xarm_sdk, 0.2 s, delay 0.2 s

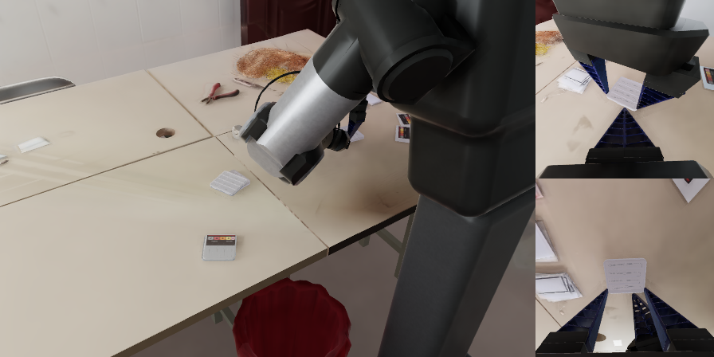R 415 -120 22, 0 5 -100, -99 10 0, 67. L 400 -96 14, 34 -79 -50, -92 -40 0, 0. Camera -401 645 727, 66 -42 -62, -54 -84 1
right.set_servo_cartesian([414.7, -120.1, 22.4, 179.8, 2.6, -95.8])
right.set_gripper_position(549)
left.set_servo_cartesian([399.9, -96.1, 14.1, 179.8, -59.7, -66.6])
left.set_gripper_position(0)

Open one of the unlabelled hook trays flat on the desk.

right.set_servo_cartesian([414.8, -120.5, 22.3, 179.7, 2.7, -95.8])
right.set_gripper_position(443)
left.set_servo_cartesian([400.8, -96.8, 13.2, 179.6, -59.9, -66.6])
